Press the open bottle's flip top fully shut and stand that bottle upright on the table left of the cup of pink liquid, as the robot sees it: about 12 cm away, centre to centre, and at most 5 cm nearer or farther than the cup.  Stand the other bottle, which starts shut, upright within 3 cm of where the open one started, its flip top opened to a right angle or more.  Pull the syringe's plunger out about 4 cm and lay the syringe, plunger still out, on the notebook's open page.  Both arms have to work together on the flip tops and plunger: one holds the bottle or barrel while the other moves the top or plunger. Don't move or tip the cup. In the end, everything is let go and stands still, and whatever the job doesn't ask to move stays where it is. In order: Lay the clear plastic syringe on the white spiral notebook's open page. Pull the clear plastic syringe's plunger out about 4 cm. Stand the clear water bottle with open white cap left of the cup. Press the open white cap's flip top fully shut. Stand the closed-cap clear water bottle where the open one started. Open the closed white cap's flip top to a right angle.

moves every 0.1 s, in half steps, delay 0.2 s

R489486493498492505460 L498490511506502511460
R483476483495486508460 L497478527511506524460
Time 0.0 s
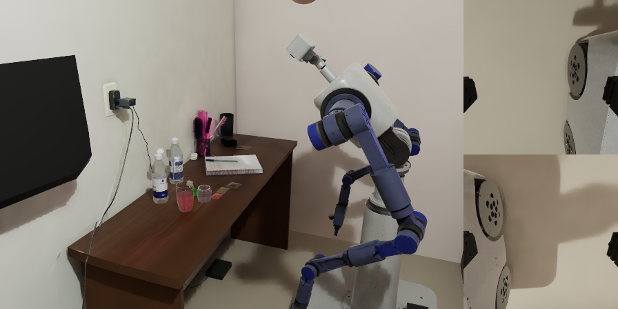C521 R637790761491600504535499594083e709663737 L556789568486599510535496594082e631664532

R474462476492478512468 L501468536512508526471
R465452470491470516485 L500462545512506526488
R465450468490468519493 L498460546514506525494
R467452468489468517500 L499460548514506525500
R465452470489468517500 L498458546512506526500
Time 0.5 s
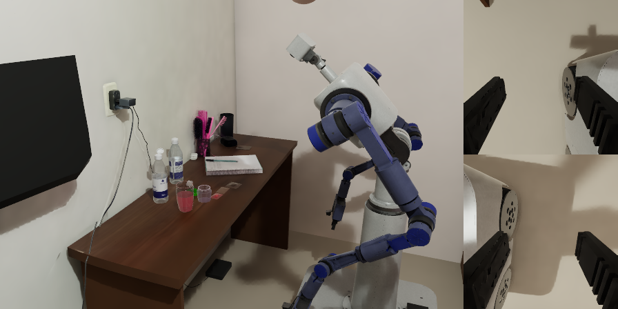C521 R628781756479598496517507598041e714659747 L553781575467592520541495591043e639658534

R463450471490468519500 L499460548514506525500
R465452470490468519500 L498460546514508525500
R466452472491468516500 L497460544512508526500
R466452472491468516500 L498460546512506526500
R464452473489468517500 L498460546514506525500
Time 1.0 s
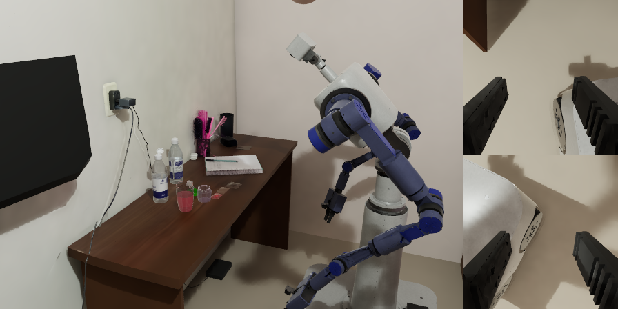C521 R618767747466592479485516597039e716654769 L551770586447578533548495588041e648651541

R464454473489468517500 L496460546514506525500
R464454473490468519500 L496460546514506527500
R464452473490470519500 L497458548514506527500
R465452475489470517500 L495458544512506526500
R462450474491468516500 L496458546514506525500
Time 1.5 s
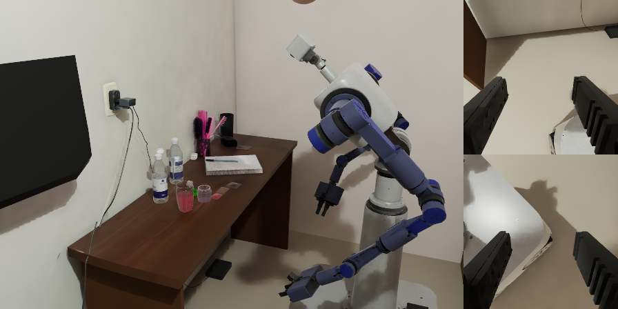C521 R606752738459581458451519585039e707650791 L549758598431557545554498584041e653649549

R460450474491468516500 L495456549514506525500
R451446471494468517500 L494452553508510516500
R443442472497468516500 L494450558504516505500
R431438470503466514500 L494444564503518501500
R423436471507466514500 L495440566503518501500
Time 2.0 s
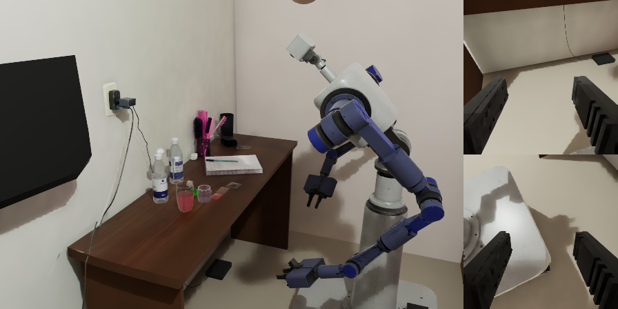C521 R593737729462571441425513565039e694653802 L547746611428541556561500579041e653649551

R415436472511470513500 L496436568503518501500
R411438474515472511500 L495438566501518502500
R407438475521472511500 L494436569503518501500
R406440478522474509500 L494436569503518501500
R404440478524474508500 L495438566501518502500
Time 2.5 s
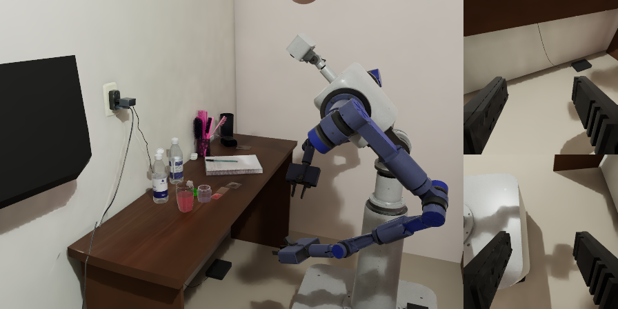C521 R571720722471575441409497541039e670664801 L545730628437539567573499568041e649649541

R402442479525476510500 L493436567503516503500
R402442479525476510500 L493436567503516503500
R406442478526476507500 L493436567501518502500
R406440478526476507500 L491436567501518502500
R404440478526474507500 L491436567503518503500
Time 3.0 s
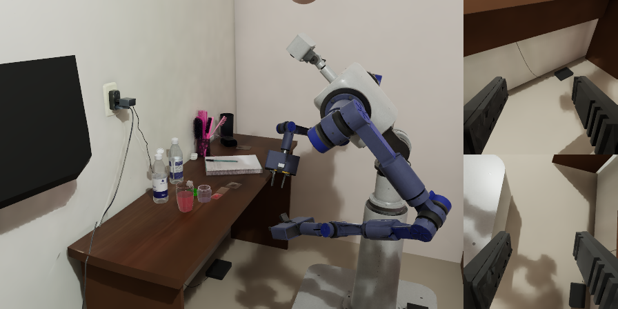C521 R549706716476584452403484520039e637671794 L543716643447537576582500558041e639655531

R404442478526476507500 L491436567503518503500
R405442476524476508500 L491436567503518503500
R408442477524476508500 L493434567503518503500
R411444478524478506500 L492436565503518501500
R432458485518484504500 L493450550501516502500
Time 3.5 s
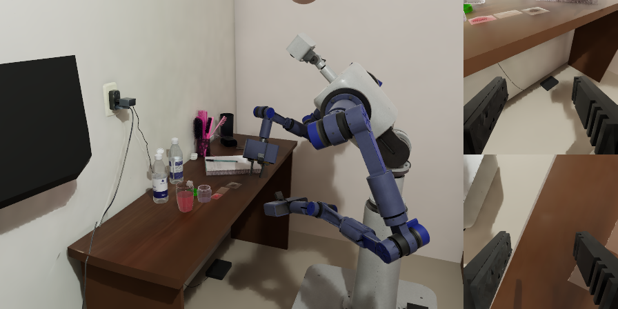C521 R522689709478593470404474490039e598662782 L540698662460535585591500542041e612669523

R451470489514488503500 L494464536501516504500
R478486493507494502500 L499480520503510501500
R496498500 L500492506
R503506503 L503498503
R503506503 L503498503
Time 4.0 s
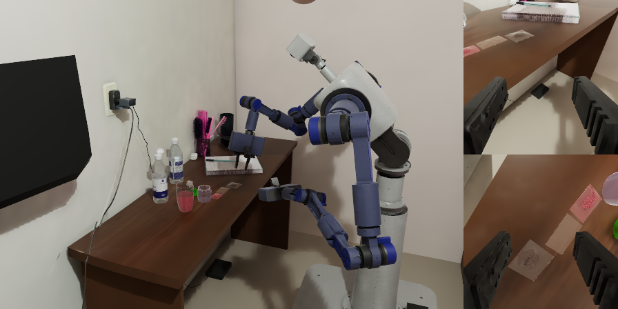C521 R510681706477595478407472478039e582652775 L538690669469534589594500533041e593675523

R503506503 L505498502
R501504504 L505498502
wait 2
B505501500
B510502500
B514503500
B518504500
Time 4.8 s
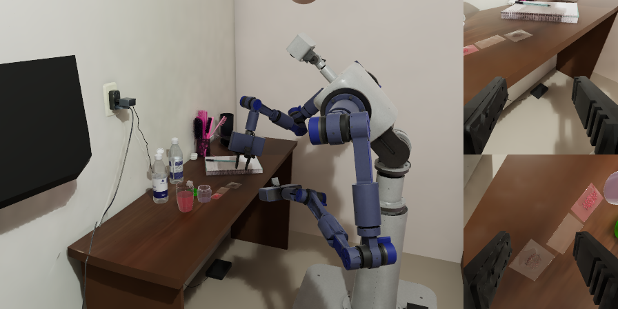C521 R510681706477595478407472478039e582652775 L539691670469534589594500533041e592675523

B519504500
B519504500
B519504500
B519504500
B520505500
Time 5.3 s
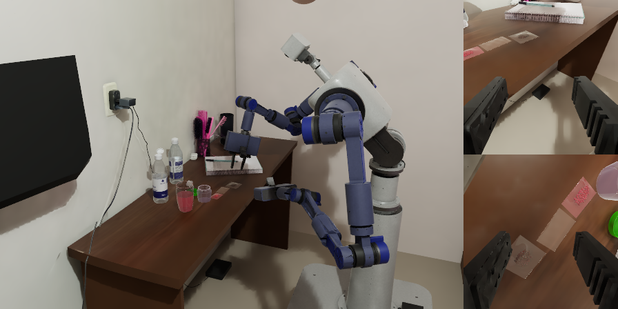C521 R504681707477595478406472478039e576652776 L533691671469534589594500533041e587675524

B520505500
B520505500
B520505500
B519504500
B519504500
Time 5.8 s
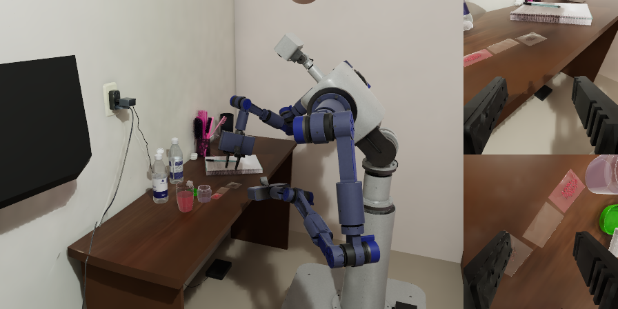C521 R498681708477595478406472478039e570652778 L526691672469534589594500533041e581675525

B519504500
B519505500
B520505500
B520505500
B520505500
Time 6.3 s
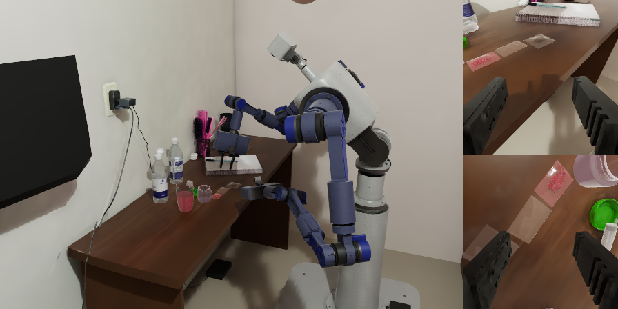C521 R492681709477595478406472478039e564652779 L520691673469534589594500533041e574675526

B520504500
B519504500
B519504500
B519505500
B519505500
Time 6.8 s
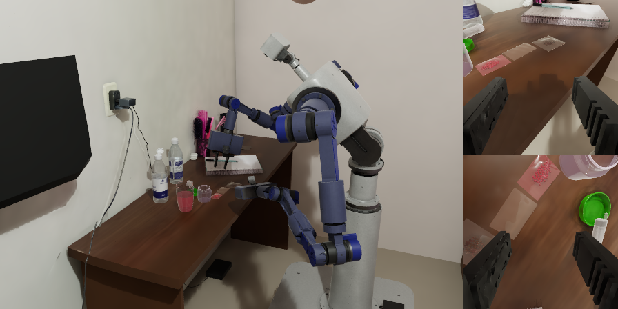C521 R486681710477595478406472478039e558652779 L515691674469534589594500533041e569675527

B520505500
B520505500
B520504500
B520504500
B519504500
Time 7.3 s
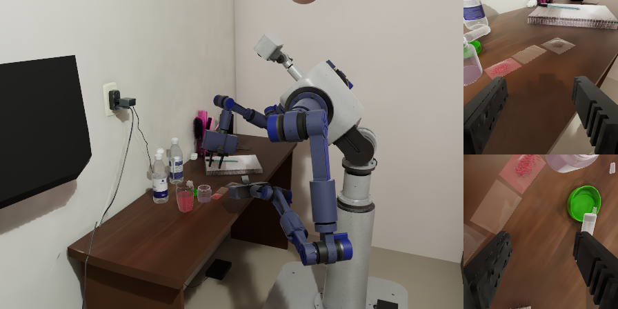C521 R480681711477595478406472478039e552652780 L508691675469534589594500533041e562675528

B519505500
B519505500
B519505500
B520505500
B520504500
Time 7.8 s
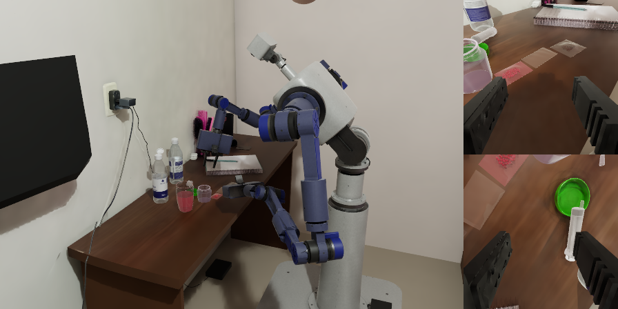C521 R473681712477595478406472478039e546652781 L502691676469534589594500533041e556675529

B520504500
B520504500
B519505500
B519505500
B519505500
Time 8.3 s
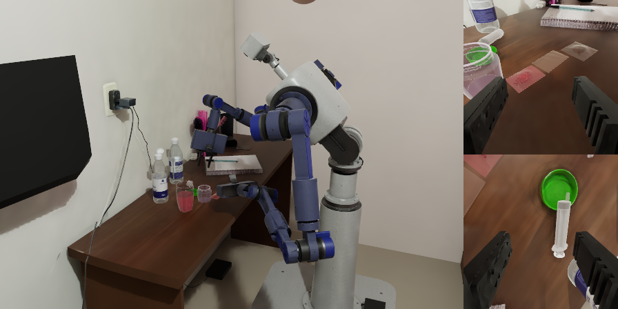C521 R466681713477595478406472478039e539652783 L495691677469534589594500533041e549675530

B519504500
B520504500
B520504500
B520505500
B520505500
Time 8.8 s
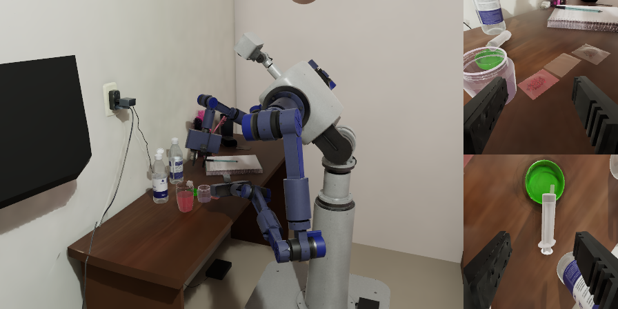C521 R461681714477595478406472478039e533652784 L490691678469534589594500533041e544675531

B514504500
B509503500
B505502500
hold
hold
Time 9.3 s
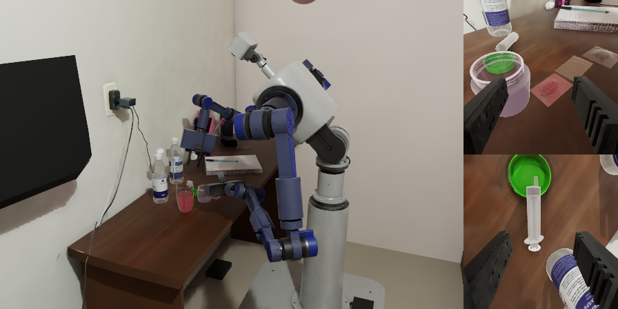C521 R456681715477595478406472478039e528652784 L484691678469534589594500533041e539675532

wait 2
R499512498500498496500
R497524497503498490500
R495526498502498489500
R495526498502498489500
R497526497504500488500
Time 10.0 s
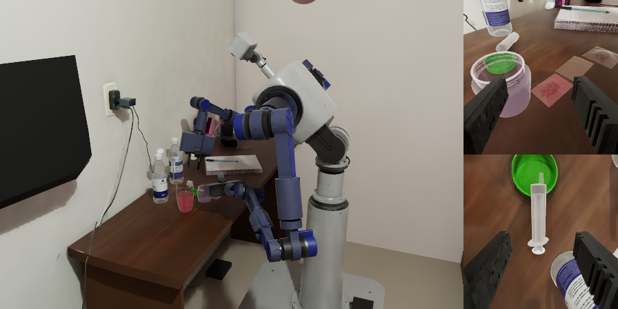C521 R455686715483596479405478477039e527652783 L484691679469534589594500533041e538675532

R497526497504498488500
R497526497502498489500
R495526498503500490500
R495526498503498490500
R497526497502498489500
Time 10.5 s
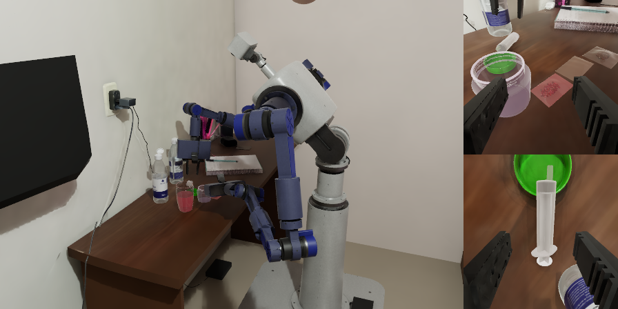C521 R454692715493598481404488475039e524650778 L484691679469534589594500533041e538675532

R497528497502498489500
R497528497503498490500
R499526496
R500526494
R500526496
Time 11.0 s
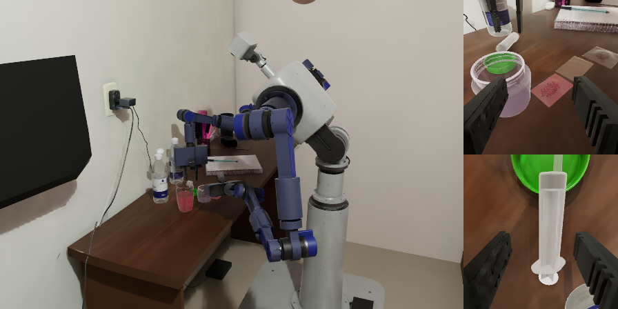C521 R453700715502599484404498474039e522649774 L484691679469534589594500533041e538675532

R500526496
R500522496
R501518497
R501510497501500497462
R500504500501500497462
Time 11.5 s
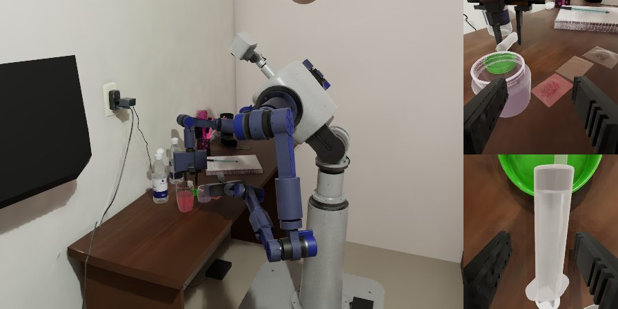C521 R453706714502599484404498474039e522650772 L484691679469534589594500533041e538675532

R499500498500500500475
R500500500500500500484
R500500500500500500483
R500500500500500500483
R504490499
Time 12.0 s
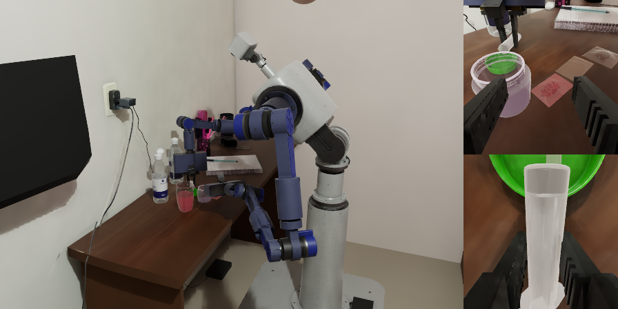C521 R454707713503599484404499474018e522650772 L484691679469534589594500533041e538676533

R509480497
R513468495 L495490515
R516460496501502502490 L490478529
R526446505503510507490 L481462547
R533432515503518509490 L477454558
R536428523504524511490 L474448563
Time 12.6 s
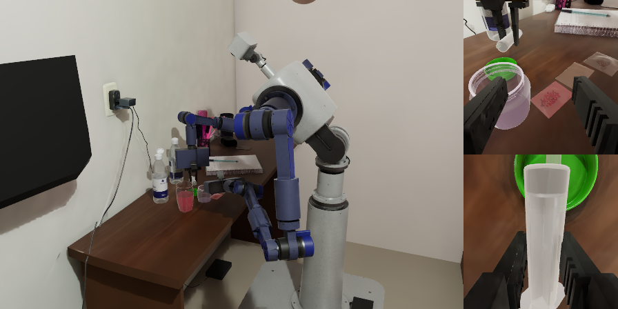C521 R457697712500599486403497476018e523651773 L482687684469534589594500533041e534678539

R537428525506526515490 L475448565
R534434524506524515490 L478450561
R532438522505524513490 L478452557
R526452518503518509490 L483464545
R518466513503512507490e494486519 L488474532
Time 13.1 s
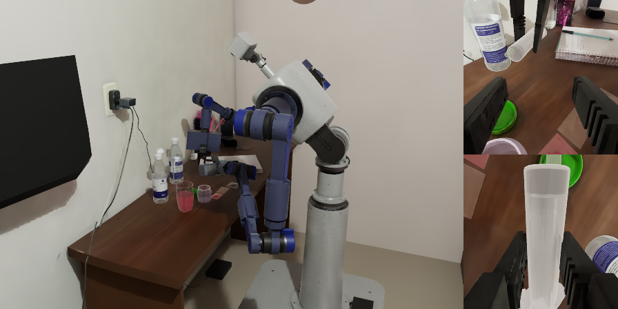C521 R466680717487599490401487497018e526653779 L477675698469533589594500533041e525683555

R508484505498532501490e496494508 L495488515
R501494504493552498490 L498494505
R502500499488574496490
R502502499485592493490
R501502497483596494490
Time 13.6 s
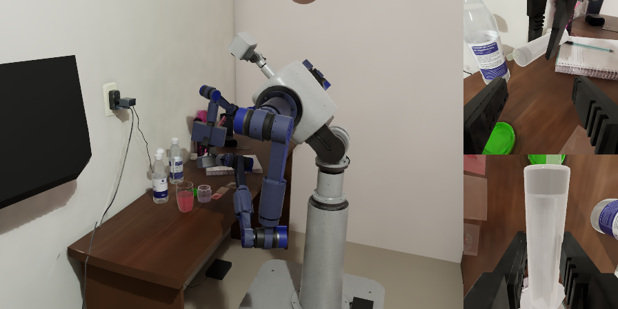C521 R469674721482598494407485533018e527653779 L475670704469533589594500533041e520684563

R501500497483596496490e514524458
R501500497483598494490e512520459
R499500498483596494490
R501502497483596494490
R501500497483598494490
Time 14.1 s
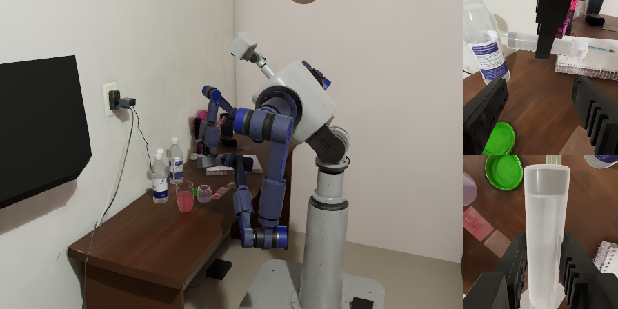C521 R468674721482598495471499596018e531661766 L475670704469533589594500533041e520684563

R501500497483598494490
R503500497483596494490
R503500497483596494490
R501500497485598493490
R501502497487580494490
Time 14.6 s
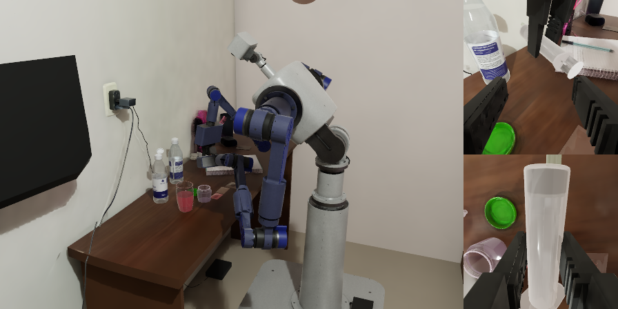C521 R468674722483598496560514579018e537666748 L475670704469533589594500533041e520684563

R501500497489562498490
R500500500493534498490
R499500498497508499490
hold
hold
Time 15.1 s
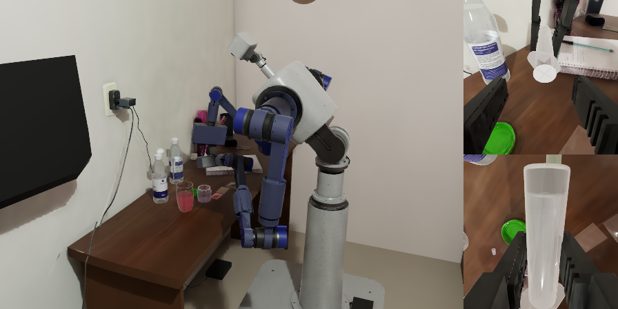C521 R469674722484599495593517533018e540666735 L475670704469533589594500533041e520684564

hold
L498504511501500502493
L495508521501500502493
L494506524
L494506524
L495506521
L496504517
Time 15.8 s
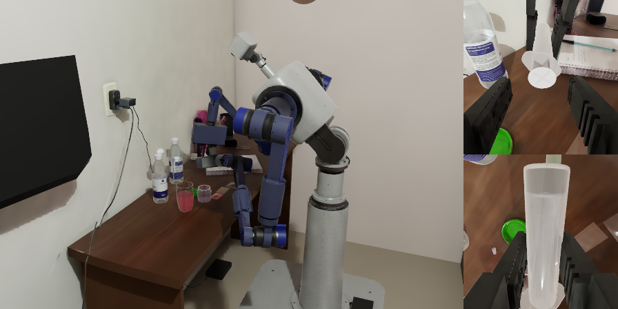C521 R469674722484599495593517533018e540666734 L474672708469533589595500533036e519684566

L497502510500500500465
L499500503500500500465
L500498500500500500478
L498498501500500500483
L498500501500500500483
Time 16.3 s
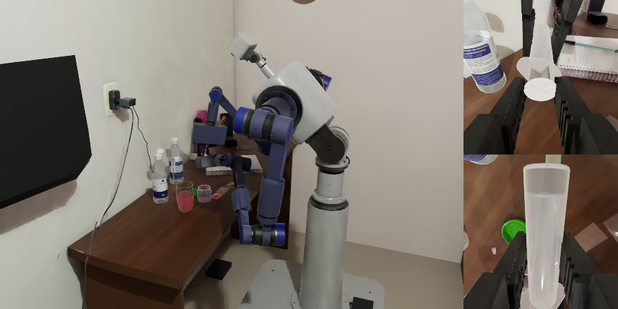C521 R469674722484599495593517533018e540666734 L473673711469533589595501533018e519684568

L500500500500500500483
L505500490
L507500480
L508500476
L507502474
L508502476
L510500475
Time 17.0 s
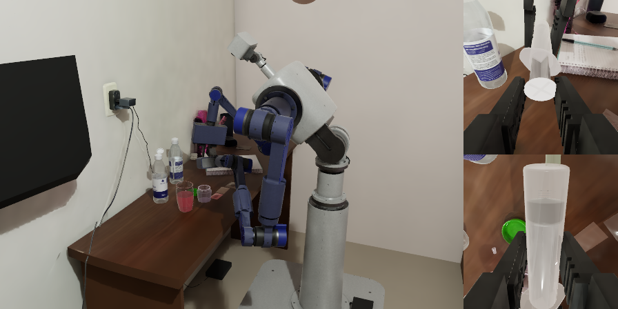C521 R469674722484599495593517533018e540666734 L475673707469533589595501533018e520684565

L510500475
L508502476
L503502486
L500502496
L500500500500500500515
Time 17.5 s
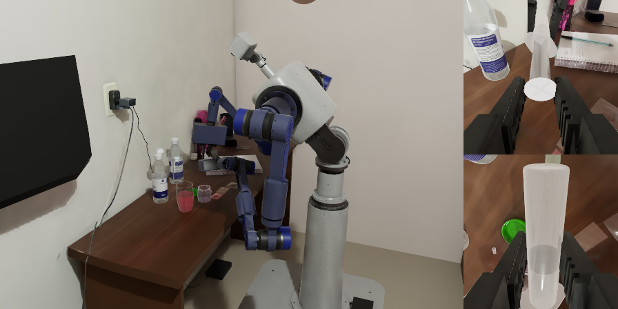C521 R469674722484599495593517533018e540666734 L477673701469533589595501533018e523684560

L500500500500500500515
L500500500500500500510
hold
hold
hold
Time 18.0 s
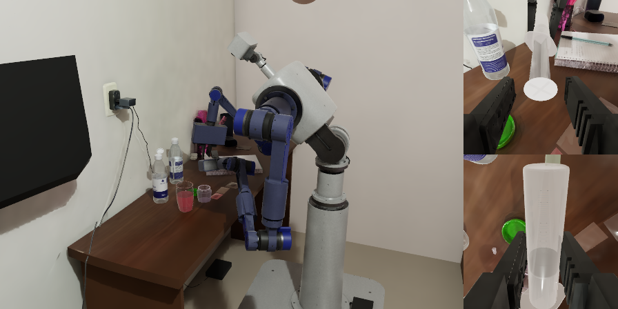C521 R469674722484599495593517533018e540666734 L477673701469533589595501533031e522684560

L499482498500500500540
L497464499500500500540
L487446494500500500538
L478436491500500500521
L478446491500500500505
L480460493
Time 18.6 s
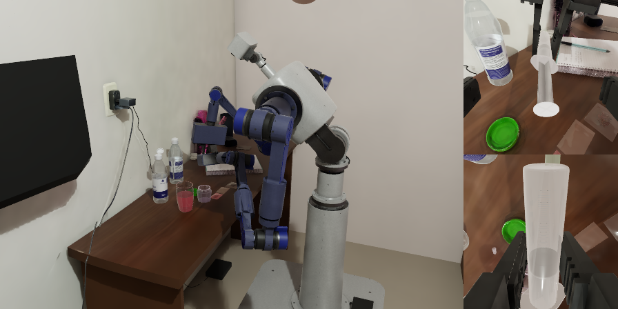C521 R469674722484599495593517533018e540666734 L475663700469534589595500533082e519684562

L490480495
L497494499
hold
hold
R506510511e505506509
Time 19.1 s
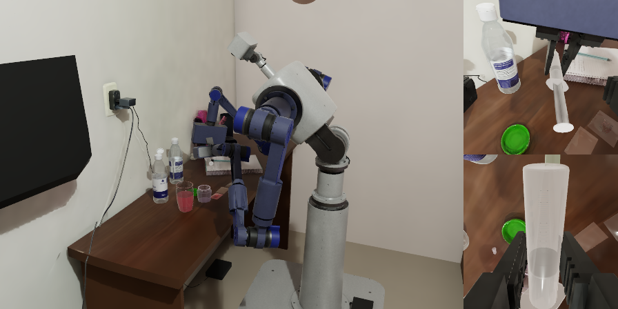C521 R469674722484599495593517533018e541667736 L472658699469533589595501533082e514684565

R519534540498504494490e519522533
R541562581493508488490e535538564
R561580618493512486490e556552592
R582586647494516485490e577556616
R601578665497516486490e594550634
R613560674500514489490e606536642
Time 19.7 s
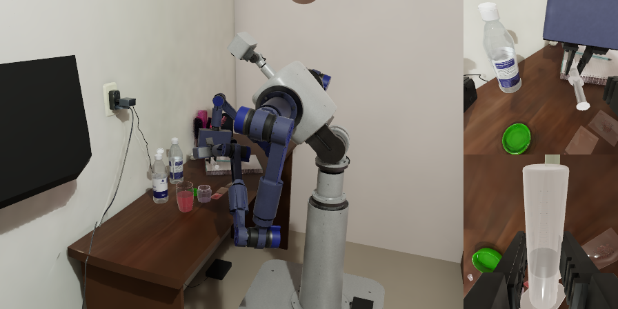C521 R481690744492599491596510525018e552675753 L472658698469533589594501533082e515684564

R619536671505512492490e612520642
R616514658511508494490e608502637
R608496635513502495490e600486625
R592486609513498495490e584478605
R570482579511498496490e561476578
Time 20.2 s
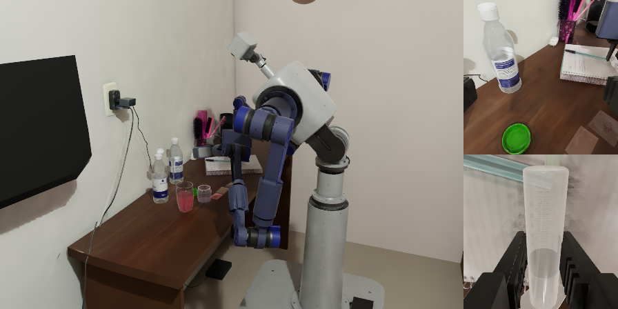C521 R510698785498600496598502517018e577680785 L472658698469533589594501533082e514684565

R540488545506498498490e536484546
R515496518e513492518
R503498503
hold
hold
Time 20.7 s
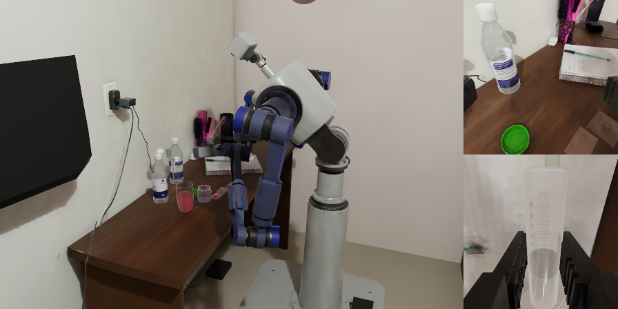C521 R520695796500600500598500518018e588677799 L472658699469533589595501533082e513684564

hold
L497500499e493500498
L495502498e480498493
L492506495498496501500e463494486
L485510489496494500500e444490483
L477512485494492500500e430484477
L467514480494490502500e419478471
L460514474494488502500e413470467
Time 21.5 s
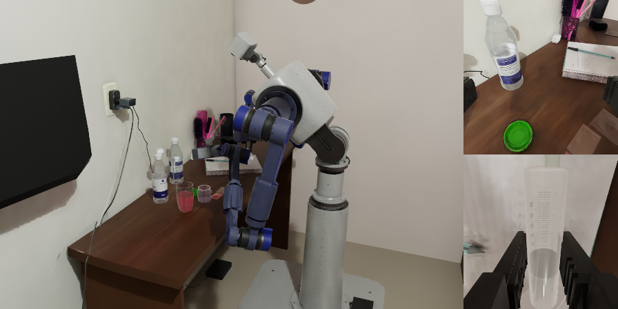C521 R520695796500600500598500518018e588677799 L470660697467535587594500535082e505682561

L451514467494484502500e409464464
L443512462497482503500e411456461
L435510458500480504500e412450458
L431508453500478504500e416446459
L429502452501478504500e425444460
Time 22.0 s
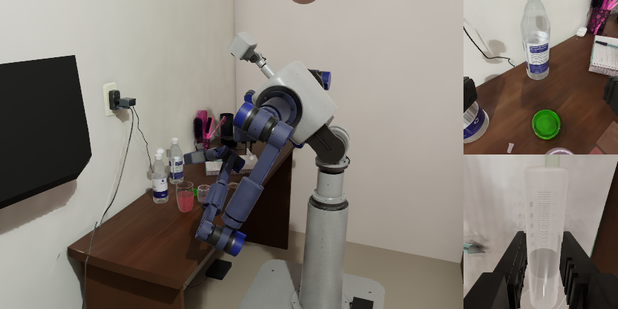C521 R520695796500600500598500518018e588677799 L458663689455538581588501548082e483673553

L429498452504480505500e434442461
L433496453504480505500e445446463
L438492455506482504500e454450468
L450490463505486502500e466458472
L461492470503490503500e475468479
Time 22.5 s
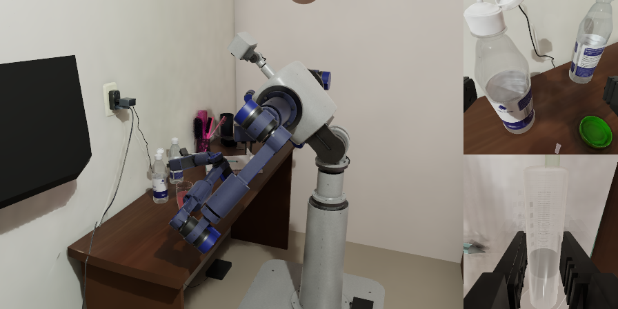C521 R520695796500600500598500518018e588677799 L440663676438533571576500566082e466659543

L477494483503494501500e487482488
L489498493e494492496
hold
hold
hold
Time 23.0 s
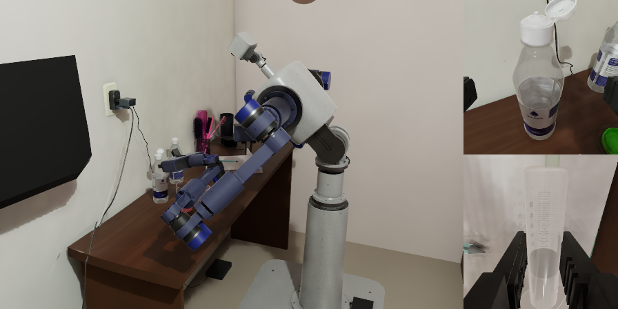C521 R520695796500600500598500518018e588677799 L434662672434532568572500569082e462654539

hold
R500504500 L493508505
R500508500 L486514509
R500510500e516484530 L483516513
R500510500e517478540 L484516515
R501510502 L486518514
R501510502 L486518514
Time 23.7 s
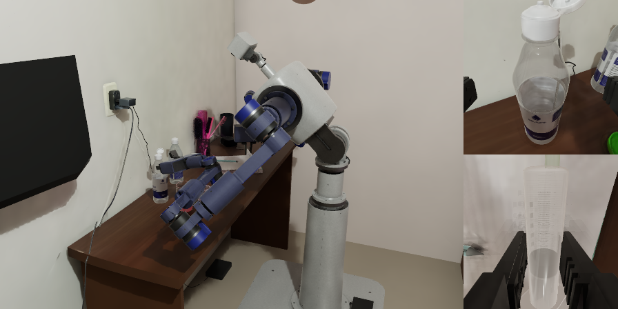C521 R520696796500600501598500518018e590675801 L431665674434532568572500570082e461654540

R500508500e513482529 L486518514
R500508500e514476537 L486516514
R503510501 L486518514
R501510502 L486518514
R500510500e510482526 L486518514
